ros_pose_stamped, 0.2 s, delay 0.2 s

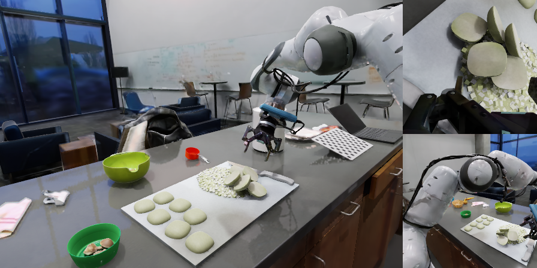R 559 -205 107, -10 66 -74, 74 54 39, 81. Camera 51 507 429, 73 -64 -26, -67 -74 -4
pose: {position: {x: 0.5589, y: -0.2051, z: 0.1070}, orientation: {x: -0.365, y: -0.859, z: -0.307, w: 0.187}}
gripper: {position: 0.0810}

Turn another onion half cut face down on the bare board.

pose: {position: {x: 0.5580, y: -0.2078, z: 0.1037}, orientation: {x: -0.351, y: -0.866, z: -0.300, w: 0.194}}
gripper: {position: 0.0818}
